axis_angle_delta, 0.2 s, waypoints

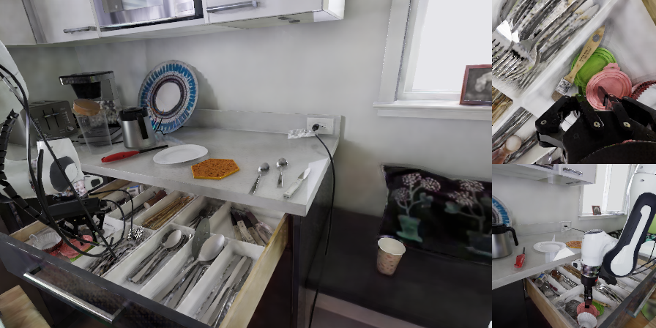R 332 248 -136, 0 0 -100, -83 56 0, 37. Camera 99 -603 399, 72 57 -39, 60 -80 -6

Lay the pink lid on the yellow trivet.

position: -0.1 0.2 -0.1; rotation: 0.16 -0.26 0.95 0.2; gripper: 3.6
